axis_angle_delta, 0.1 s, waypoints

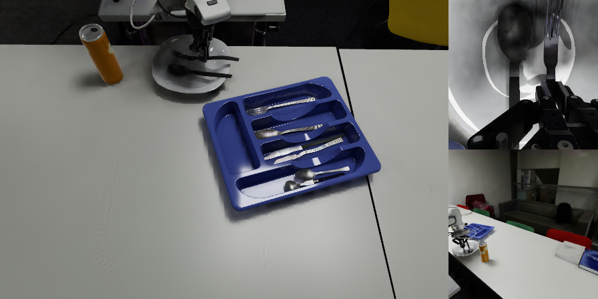R 360 36 47, -1 -3 -100, -95 32 0, 12. Camera 946 89 627, -46 0 -89, 0 100 0

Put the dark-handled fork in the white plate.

position: 0.1 -0.1 -1.5; rotation: -0.49 -0.07 -0.87 1.2; gripper: 0.0
